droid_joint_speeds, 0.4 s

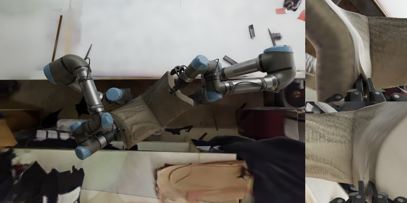R joints 7 -49 -125 -66 111 65, 0 -74 366, -39 42 -82, 48 -66 -57, 10. L joints -245 -64 -110 -102 121 -192, -250 280 361, 32 -42 -85, 50 -69 53, 9. Camera -101 -12 1283, 4 8 -100, 0 -100 -8

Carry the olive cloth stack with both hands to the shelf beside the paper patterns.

[0.25, -0.02, -0.01, 0.10, -0.14, 0.26, 1.00, -0.17, -0.11, 0.08, -0.05, 0.00, -0.16, 1.00]
